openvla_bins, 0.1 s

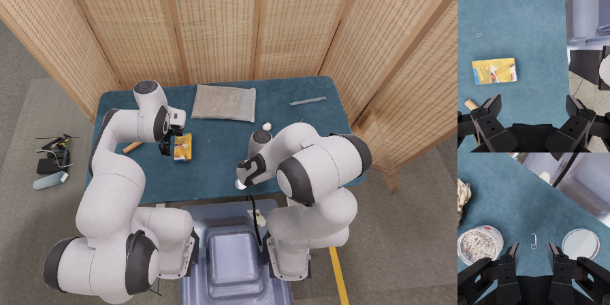R 126 91 1258, 1 46 89, -78 57 -28, 38. L -231 -34 1047, 2 48 88, -3 88 -48, 85. Camera 1217, -1 -45 -89

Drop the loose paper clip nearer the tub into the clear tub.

127 129 130 129 128 128 114 128 128 128 128 128 128 255
